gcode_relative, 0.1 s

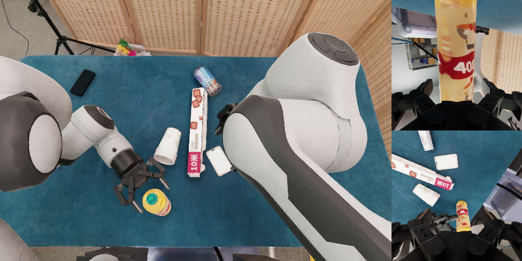R 331 -74 293, -13 28 -95, -91 -41 0, 85. L 227 105 138, -71 -70 0, 70 -71 0, 85. Camera 154 -5 853, 37 1 -93, 5 -100 1

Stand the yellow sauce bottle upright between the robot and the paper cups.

T2 G91 G1 X3.5 Y3.4 Z3.5 A-0.2 B0.2 C0.0 S85.0
